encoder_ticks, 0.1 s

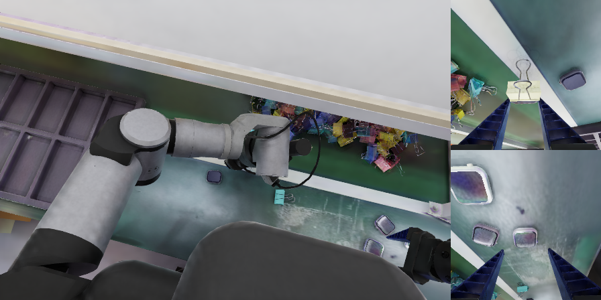R joints 8 -50 -13 -100 -71 86 6, 228 -391 51, 5 25 -97, -98 20 0, 71. L joints -77 19 -82 -72 57 85 134, 398 64 48, 16 26 -95, -85 52 0, 45. Camera 130 26 876, 31 8 -95, 25 -97 0
2138,1477,1899,914,1245,3027,2121,71,1174,2264,1119,1230,2692,3020,3577,45

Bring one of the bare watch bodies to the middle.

2139,1478,1897,912,1244,3026,2122,70,1166,2265,1111,1226,2696,3017,3574,0
